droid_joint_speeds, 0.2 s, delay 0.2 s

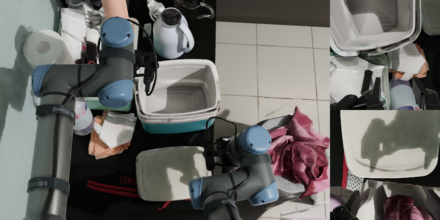R joints -76 -94 -126 -49 102 -84, 447 -174 77, -2 21 -98, 99 14 0, 88. L joints -86 -107 -77 -86 93 96, 620 130 274, -1 4 -100, -100 5 2, 45. Camera 146 -20 1382, 35 2 -94, 6 -100 0

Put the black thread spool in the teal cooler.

[0.00, 0.00, 0.00, 0.00, 0.00, 0.00, 0.00, 0.17, -0.23, 0.14, 0.09, -0.01, 0.25, 0.59]
